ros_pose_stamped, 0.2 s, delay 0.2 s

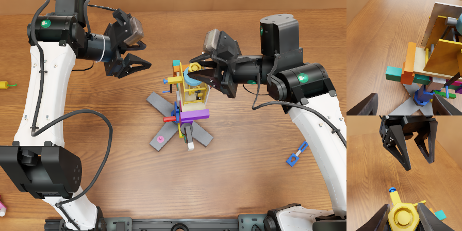R 331 -20 346, 24 88 -40, 97 -25 3, 28. L 394 98 300, 14 -82 -55, -97 -23 10, 54. Camera 21 36 913, 34 -1 -94, -2 -100 0
right_pose: {position: {x: 0.3310, y: -0.0199, z: 0.3461}, orientation: {x: -0.658, y: -0.519, z: -0.438, w: 0.325}}
right_gripper: {position: 0.0282}
left_pose: {position: {x: 0.3941, y: 0.0980, z: 0.2995}, orientation: {x: 0.704, y: -0.526, z: 0.347, w: 0.327}}
left_gripper: {position: 0.0536}

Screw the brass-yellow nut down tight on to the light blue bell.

right_pose: {position: {x: 0.3268, y: -0.0197, z: 0.3412}, orientation: {x: -0.720, y: -0.441, z: -0.459, w: 0.275}}
right_gripper: {position: 0.0000}
left_pose: {position: {x: 0.3942, y: 0.0979, z: 0.2996}, orientation: {x: 0.704, y: -0.527, z: 0.347, w: 0.327}}
left_gripper: {position: 0.0529}
